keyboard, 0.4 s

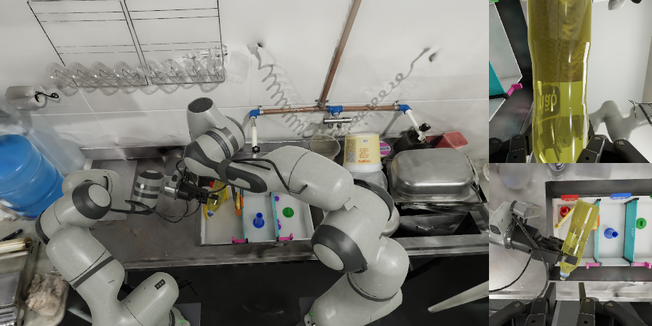R -122 905 563, 0 100 -1, 100 0 5, 32. L -113 1100 562, 96 -1 -29, -5 -99 -14, 59. Camera 1250, 0 83 56, 100 0 0

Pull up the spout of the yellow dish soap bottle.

L> s1 i43 q1 l13 x40
